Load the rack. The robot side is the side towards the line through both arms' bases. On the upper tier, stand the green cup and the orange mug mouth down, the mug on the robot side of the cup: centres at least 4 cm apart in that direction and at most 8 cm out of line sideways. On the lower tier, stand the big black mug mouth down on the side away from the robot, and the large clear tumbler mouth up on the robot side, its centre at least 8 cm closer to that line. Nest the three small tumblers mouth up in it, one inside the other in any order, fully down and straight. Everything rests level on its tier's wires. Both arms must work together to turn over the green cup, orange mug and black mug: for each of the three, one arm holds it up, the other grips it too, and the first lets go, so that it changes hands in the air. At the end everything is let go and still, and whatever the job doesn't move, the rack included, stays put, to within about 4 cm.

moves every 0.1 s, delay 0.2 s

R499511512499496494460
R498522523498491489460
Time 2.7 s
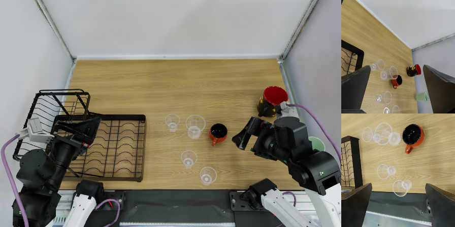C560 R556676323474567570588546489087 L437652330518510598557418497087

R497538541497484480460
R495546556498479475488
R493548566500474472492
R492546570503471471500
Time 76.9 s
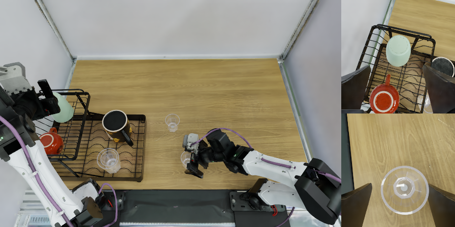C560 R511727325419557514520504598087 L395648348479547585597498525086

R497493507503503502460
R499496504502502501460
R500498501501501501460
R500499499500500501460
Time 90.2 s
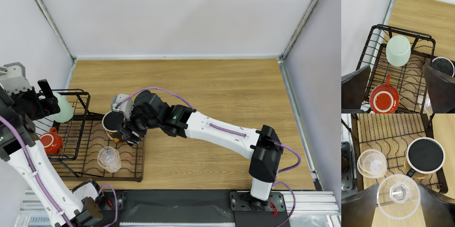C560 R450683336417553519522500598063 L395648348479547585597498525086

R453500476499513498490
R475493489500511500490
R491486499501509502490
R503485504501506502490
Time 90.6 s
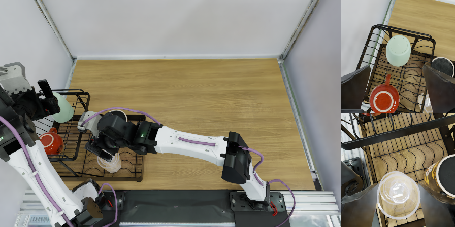C560 R431688325422557524530500596063 L395648348479547585597498525086

R504484505501505503490
R503483503501503503490
R502482502501502503490
R502483501501502503490
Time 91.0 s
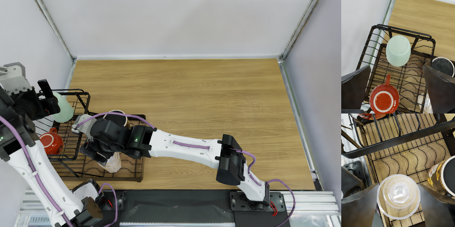C560 R431689325423558527533500594063 L395648348479547585597498525086

R501483501501501503490
R501485501501500503490
R501487500
R501489499
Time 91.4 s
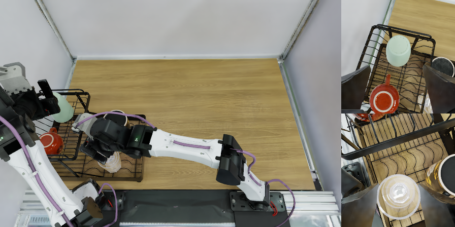C560 R432687326423557529535500594063 L395648348479547585597498525086

R501490499
R501491499
R501494499
R500497499
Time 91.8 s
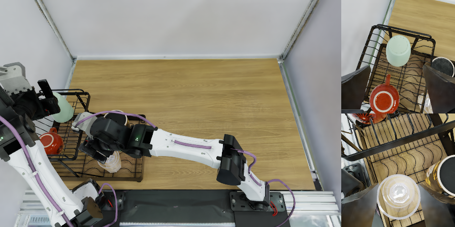C560 R432685326423556529535500594063 L395648348479547585597498525086

hold
R499504500
R499505500
R499505500
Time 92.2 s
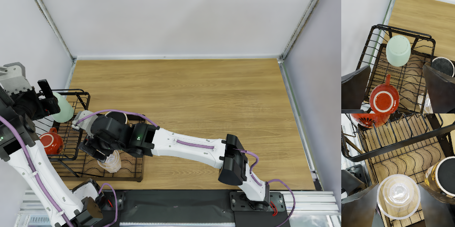C560 R432684325422555529535500594063 L395648348479547585597498525086

R499504500
R499505500
R499504499
R499504500
R499504500
R498512501
R498519503500499500490
R498527503
R499533503
R500528503
R498519503
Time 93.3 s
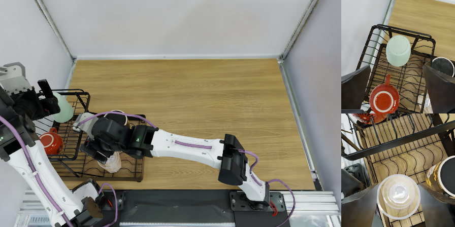C560 R432691326423557528534500594063 L395648348479547585597498525086

R498511502501500503490
R498505502501500503490
R499502502
R500502502
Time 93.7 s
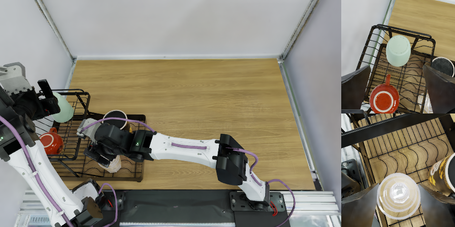C560 R432696326423557528534500594063 L395648348479547585597498525086

R502503501
R502503501
R502502501
R502501501
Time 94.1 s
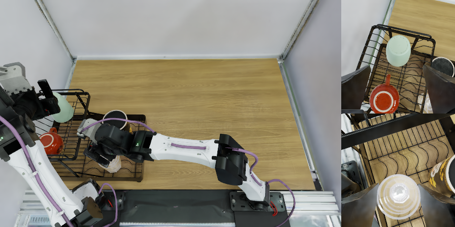C560 R431697326422556528534500594063 L395648348479547585597498525086

R502501502500500501525
R502500501500500501525
R501497501500500501524
R501495501
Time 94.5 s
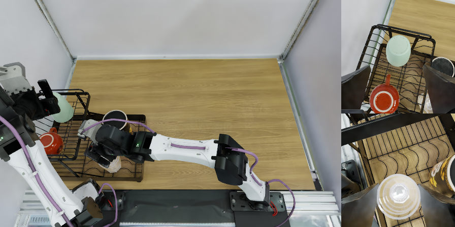C560 R431698326422556528534500594086 L395648348479547585597498525086

R501498500
hold
R501503500
R501491500
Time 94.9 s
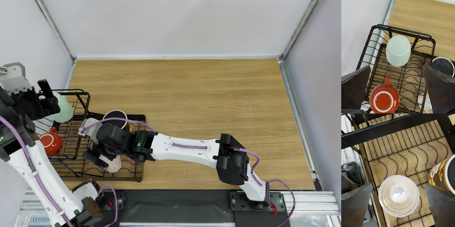C560 R431696326421555528534500594087 L395648348479547585597498525086

R501479500
R512462496
R521448493
R541454487
R555459481
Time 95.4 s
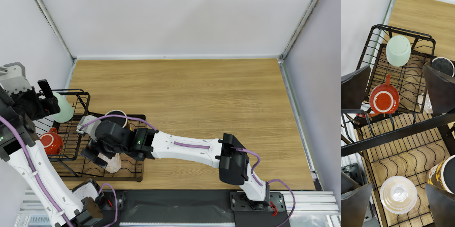C560 R433689326421554528534501594087 L395648348479547585597498525086

R557471480
R553488480499500496500
R531506487499500495500
R514519492499500493500
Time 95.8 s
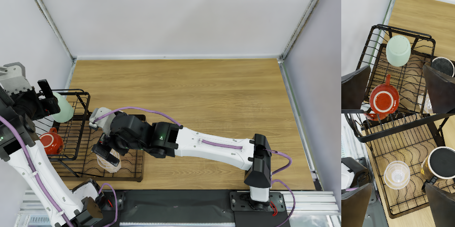C560 R449671322418550529534501594087 L395648348479547585597498525086

R503524495498500492500
R500523495498500493500
R499522496499500493500
R499521496499500493500
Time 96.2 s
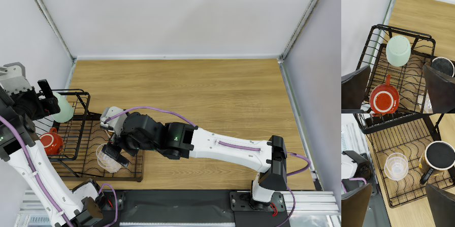C560 R453671321418550529534501594087 L395648348479547585597498525086

R499520496499500494500
R498518497499501495500
R499513499499501496500
R500507501
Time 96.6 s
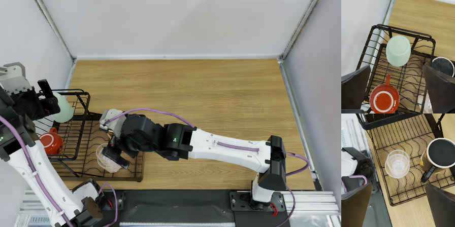C560 R453674319420553527533500594087 L395648348479547585597498525086

R500501502
R500497502
R499496501
R499496501
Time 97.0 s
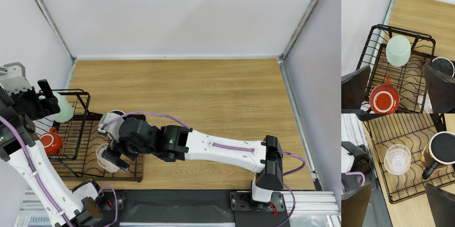C560 R453677319422556528533500594087 L395648348479547585597498525086

R499496501
R499496501
R499496501
R499496501
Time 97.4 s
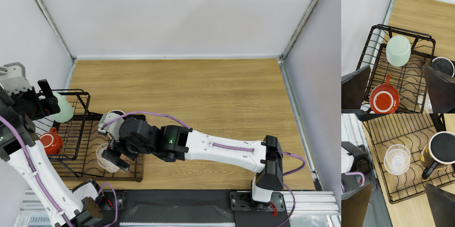C560 R453677319422556528533500594087 L395648348479547585597498525086

R499496501
R499496501
R499496501
R499496501
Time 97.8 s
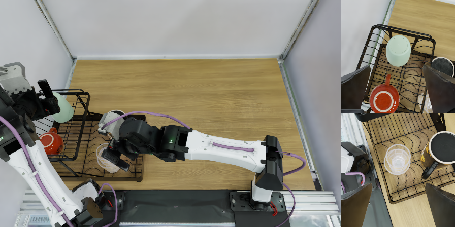C560 R453677319422556528534500594087 L395648348479547585597498525086

R499496500
R499496500
R499496500
R499496500
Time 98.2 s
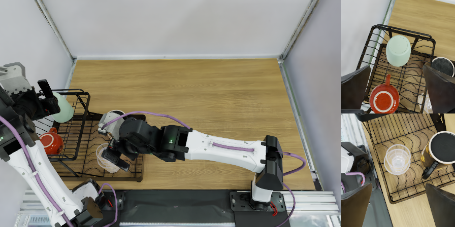C560 R453677319422556528534500594087 L395648348479547585597498525086

R499496500
R499496500
R499496500
R499496500
done
